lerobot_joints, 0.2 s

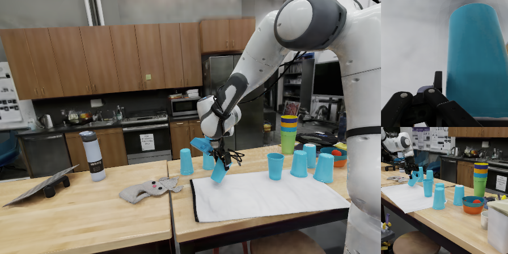R joints 24 11 -9 -127 -18 138 108, 535 110 86, 6 -22 -97, 98 18 2, 67. Camera -204 439 494, 94 -24 -25, -27 -96 -9
{"j1.pos": 24.4, "j2.pos": 10.9, "j3.pos": -8.9, "j4.pos": -127.4, "j5.pos": -18.2, "j6.pos": 138.2, "j7.pos": 108.5, "grip.pos": 77}

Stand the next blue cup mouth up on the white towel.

{"j1.pos": 30.3, "j2.pos": 11.0, "j3.pos": -9.7, "j4.pos": -126.2, "j5.pos": -33.8, "j6.pos": 129.7, "j7.pos": 124.0, "grip.pos": 31}
